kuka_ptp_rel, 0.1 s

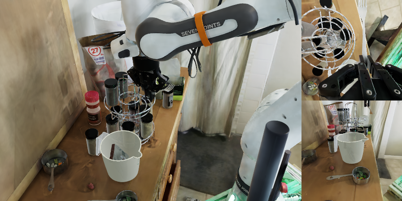R joints 28 -34 10 -146 -4 111 -83, 301 199 248, 5 -12 -99, -86 -51 2, 11. Camera -395 567 797, 71 -38 -59, -47 -88 0

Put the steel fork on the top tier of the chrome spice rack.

PTP_REL {A1 0.91, A2 0.78, A3 1.06, A4 0.50, A5 0.34, A6 0.31, A7 -0.03}
GRIP(0.0)
